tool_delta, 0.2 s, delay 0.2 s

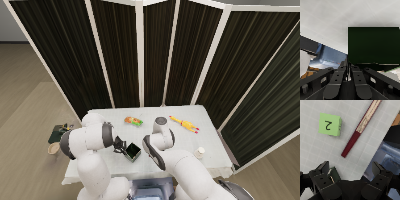R 80 937 425, 0 100 0, 47 0 -88, 85. L -177 1061 415, 60 61 -52, 64 4 77, 5. Camera 1150, 2 72 70, 100 -3 0

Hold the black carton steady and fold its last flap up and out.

R500501501 L464498469490501512495
